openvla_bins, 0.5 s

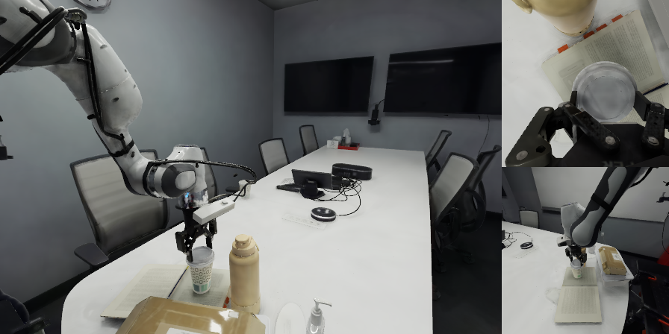R -161 275 773, 7 97 22, -61 21 -76, 76. Camera 638, -1 -97 -26

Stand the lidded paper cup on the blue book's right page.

128 129 128 128 128 128 220
